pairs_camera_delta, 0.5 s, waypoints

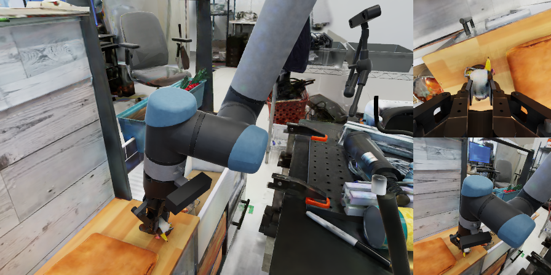R -103 177 581, -17 79 59, -64 37 -68, 21. Camera 587, 0 -89 -45

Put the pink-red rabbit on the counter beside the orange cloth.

position x=+0 y=+2 z=+1 rotation rx=+0.2 ry=+0.2 rz=-0.4 grip=+25
